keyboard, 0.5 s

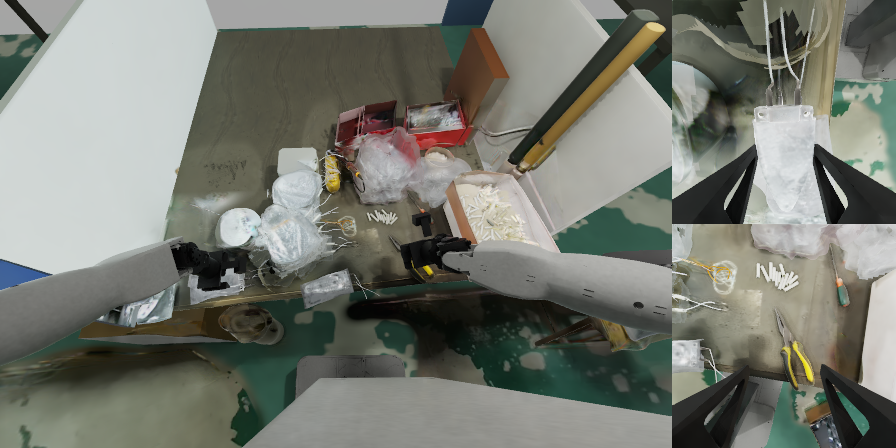R 233 750 293, -11 90 41, 97 0 26, 85. L -344 825 235, 16 99 3, 8 2 -100, 61. Base. Head 0 63. Camera 880, -1 89 45, 100 1 0

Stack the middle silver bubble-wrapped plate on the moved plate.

R> x1 L> a10 f18 s14 k2 x11
